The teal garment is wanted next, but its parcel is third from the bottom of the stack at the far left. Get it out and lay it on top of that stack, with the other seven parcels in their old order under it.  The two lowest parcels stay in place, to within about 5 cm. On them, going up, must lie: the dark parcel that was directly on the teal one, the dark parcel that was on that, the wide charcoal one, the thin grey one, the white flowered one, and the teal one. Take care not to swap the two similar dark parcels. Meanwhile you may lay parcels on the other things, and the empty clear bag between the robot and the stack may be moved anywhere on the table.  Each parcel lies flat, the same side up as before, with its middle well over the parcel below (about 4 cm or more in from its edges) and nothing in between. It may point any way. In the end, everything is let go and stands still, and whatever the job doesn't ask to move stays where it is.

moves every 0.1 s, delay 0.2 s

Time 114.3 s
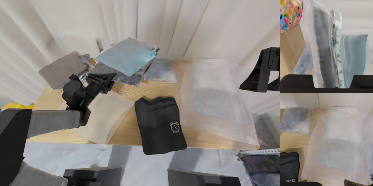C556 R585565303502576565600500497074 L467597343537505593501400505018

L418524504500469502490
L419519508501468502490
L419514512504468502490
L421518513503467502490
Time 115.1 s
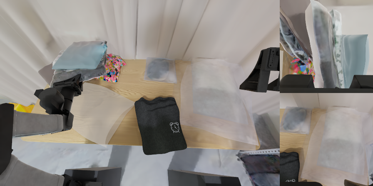C556 R585565303502576565600500497074 L418605348475510596501401510018

L451526507503477499490
L465528503502483498490
L476528499501488497490
L482525496500491496490
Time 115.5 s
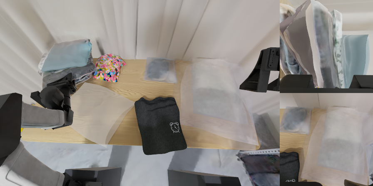C556 R585565303502576565600500497074 L406607352457506590501400507018

L485523495500493497490
L485522495500493497490
L486523496500494497490
L487522496499494497490
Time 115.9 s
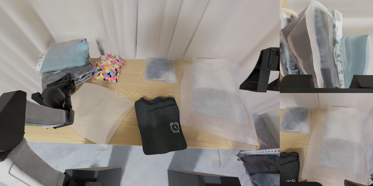C556 R585565303502576565600500497074 L405608353455505589500400506018

L487522496499494497490
L487522496499494498490
L487521496499494498490
L489519496498495499490
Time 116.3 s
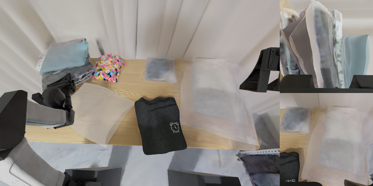C556 R585565303502576565600500497074 L405609353454505589499400505018

L491516495497496499490
L493514496497497499490
L496513496496498499490
L499512497496499500490
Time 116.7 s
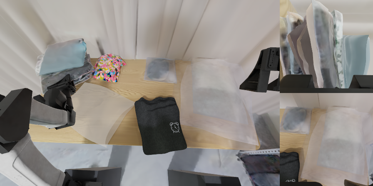C556 R585565303502576565600500497074 L402610352451503587498400503018

L501511498496500500490
L502511498496501500490
L502510498496501500490
L502510498496501500490
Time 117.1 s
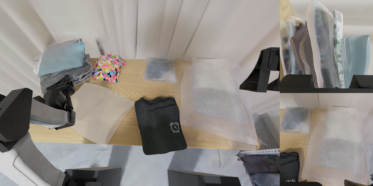C556 R585565303502576565600500497074 L401611352450504586498400503018

L502510498496501500490
L502510498496501500490
L502509498496501500490
L502509498496501500490
L502509498496501500490
L502509498497501500490
L502509498497501500490
L502508499497501500490
L502507499497501500490
L502507500497501500490
L502507500497501499490
L502507500494501498514
L502507499492501497507
L502508499491501496531
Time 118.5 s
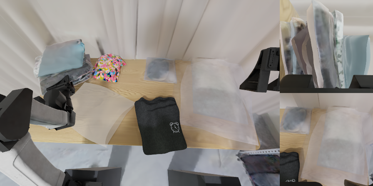C556 R585565303502576565600500497074 L401611352450504586498400503018

L503508500492501496519
L505508501493502496515
L506512501493502496500
L506511501493502496500
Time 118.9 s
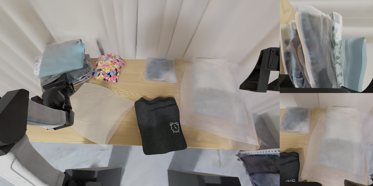C556 R585565303502576565600500497074 L400611351449506586497400505050

L506509501494502496500
L505508501494502496500
L506507501495502496500
L505506501496502497500
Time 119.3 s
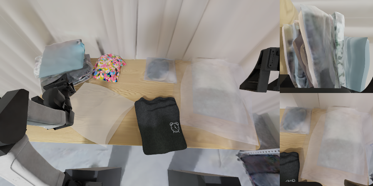C556 R585565303502576565600500497074 L400612351449508586497400507050

L505507501496501497500
L504508501497501497500
L504505502498501498500
L502502501
